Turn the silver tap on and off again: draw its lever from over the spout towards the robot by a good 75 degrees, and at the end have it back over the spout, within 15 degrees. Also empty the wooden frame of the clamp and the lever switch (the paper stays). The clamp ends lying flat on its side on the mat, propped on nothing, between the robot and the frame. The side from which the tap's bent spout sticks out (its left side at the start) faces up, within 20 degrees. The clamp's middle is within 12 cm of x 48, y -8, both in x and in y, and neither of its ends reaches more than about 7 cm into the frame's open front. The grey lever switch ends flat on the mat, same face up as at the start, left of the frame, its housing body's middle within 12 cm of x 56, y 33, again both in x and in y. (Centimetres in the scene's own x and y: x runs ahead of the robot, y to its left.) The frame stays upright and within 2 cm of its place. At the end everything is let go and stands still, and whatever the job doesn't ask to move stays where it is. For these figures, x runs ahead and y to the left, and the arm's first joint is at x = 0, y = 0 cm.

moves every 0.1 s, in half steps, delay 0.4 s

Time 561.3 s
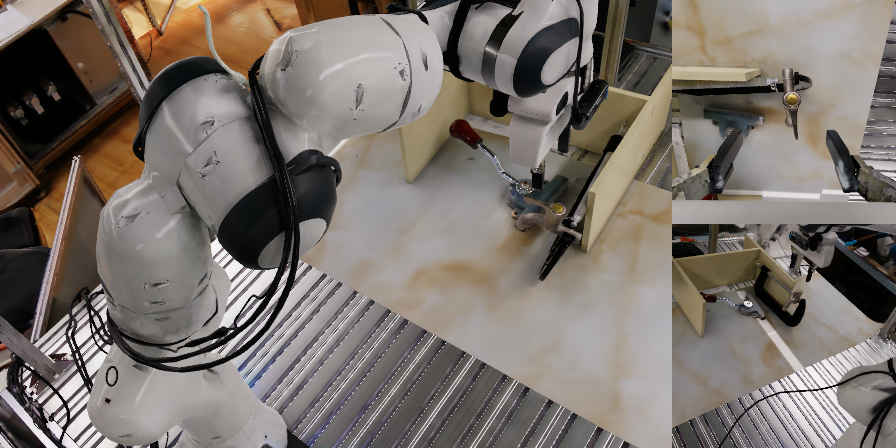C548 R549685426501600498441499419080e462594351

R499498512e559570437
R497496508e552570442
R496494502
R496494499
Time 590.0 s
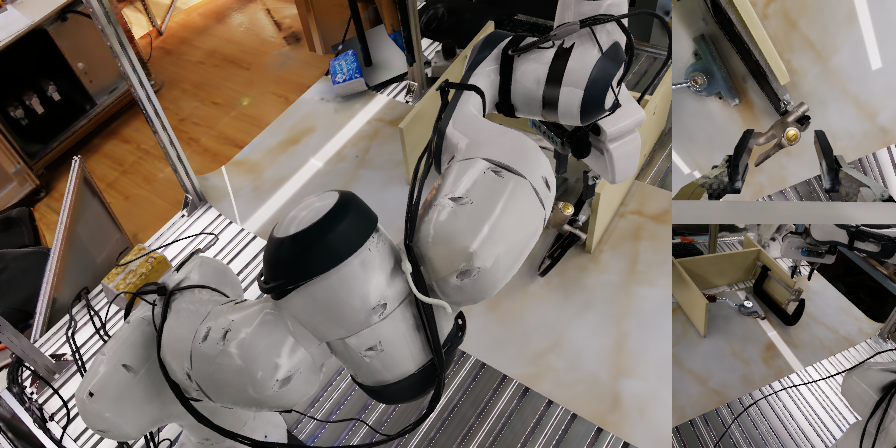C548 R560696424501600499549498413058e484623332

R507514513501492506500
R507514513501494506500
R507514510501496506500
R505512506
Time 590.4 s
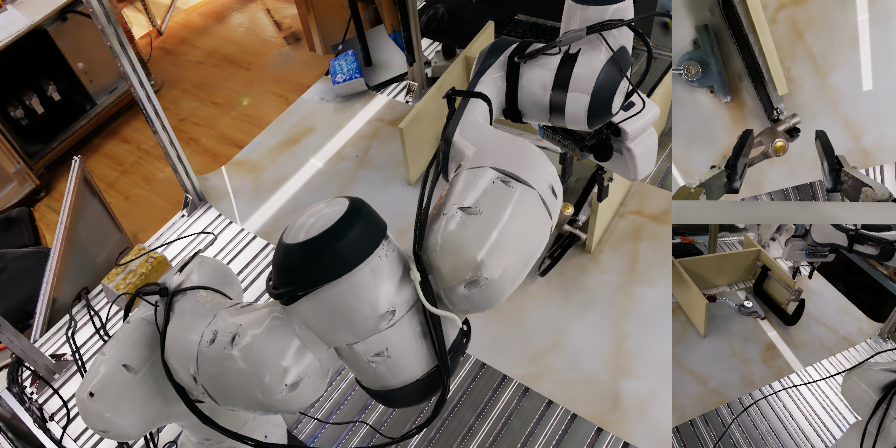C548 R562697424502600499558498419058e485625332

R503508502
hold
R500496497
R498494496
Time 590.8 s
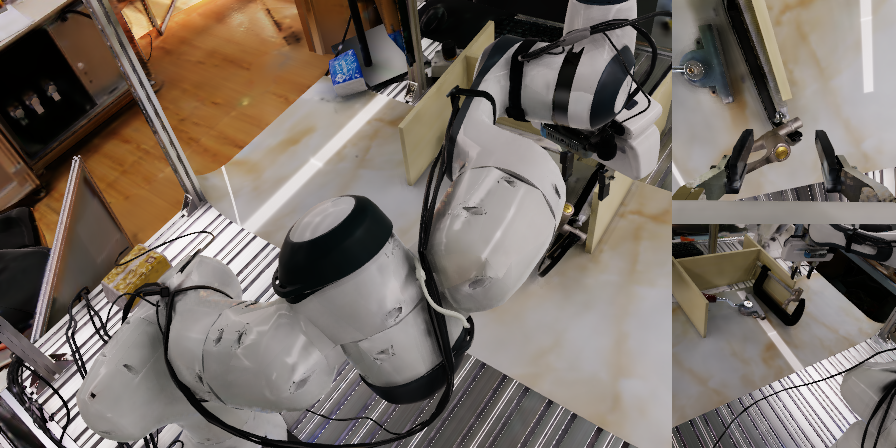C548 R563698426500600500560500420058e486626334

R497492498
R497494498
R497494498
R497494498
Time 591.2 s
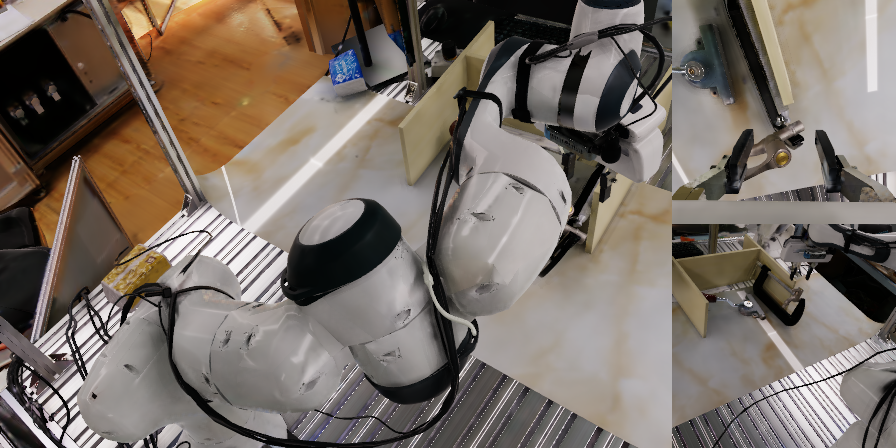C548 R563699426499600500560501420058e487628334

R495494496
R496496495
R496498495
R498498493
R498498493
R496526495
R496552495498498499500
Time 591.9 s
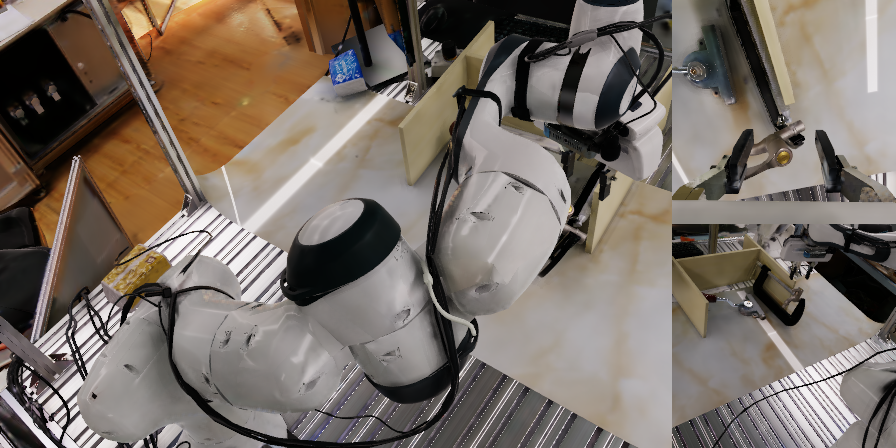C548 R563699426499600500561501420058e487628334

R496580495
R499596502
R500596507
R499592514507500500500
R490572525506500499493
R482556534504500498493
R474538540502500497490
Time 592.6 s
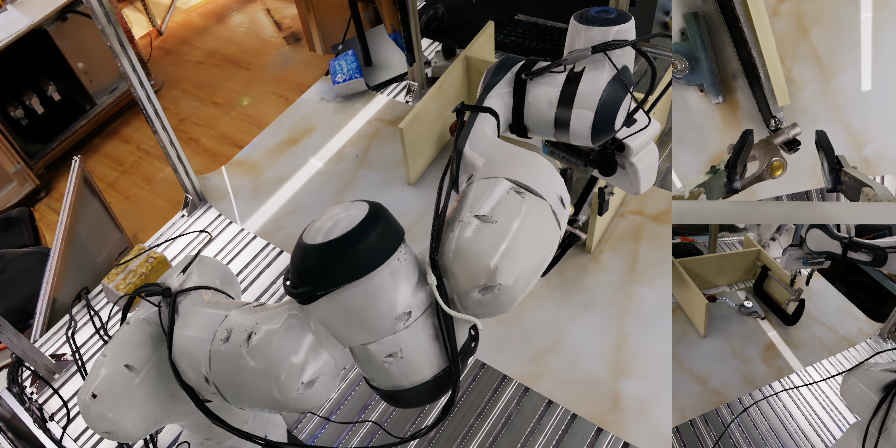C548 R563709423500600496562497422058e488629334

R471526541501500496494
R480520535
R484516531501502496493
R478516531500502497493
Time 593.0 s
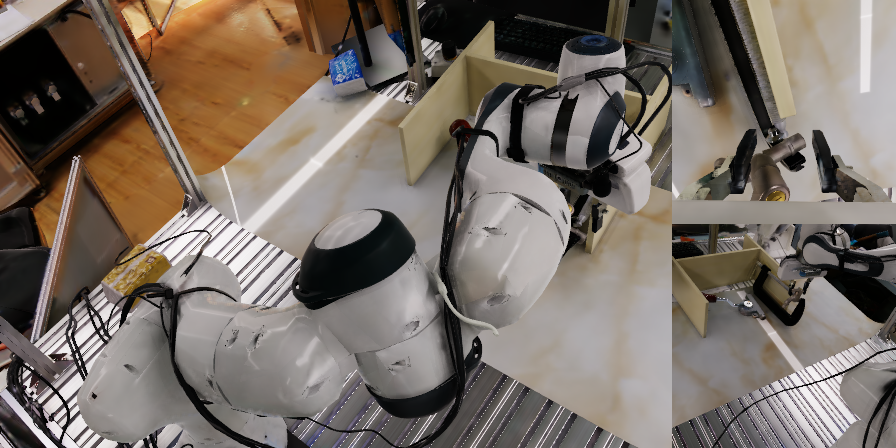C548 R561717424502600496563496423049e489632333

R473516535
R473514535
R473514535500500497493
R476514532500500497493
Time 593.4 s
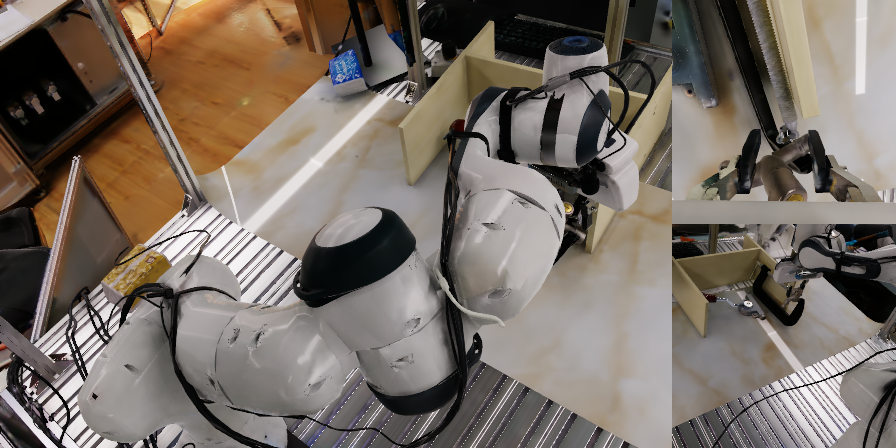C548 R560718426504600494564492423040e489632334

R476512532498500496500
R479510527
R485508519
R493506510
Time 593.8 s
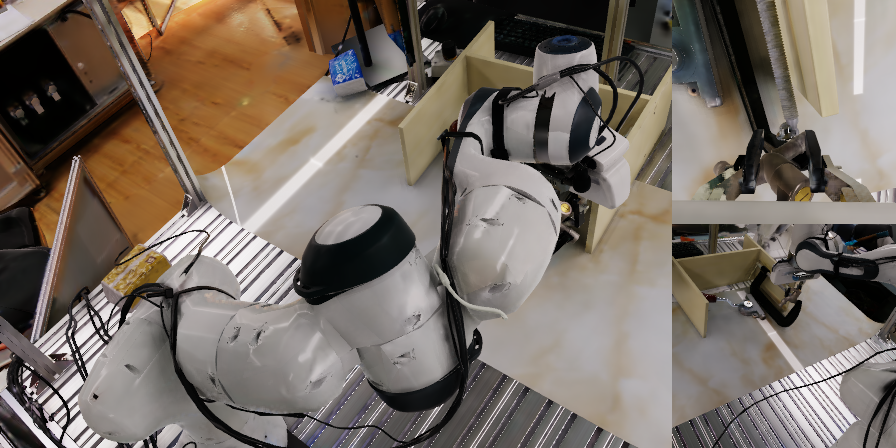C548 R557719428505600493565491424034e489632335

R499504504
R502502504
R502502504
R502502504
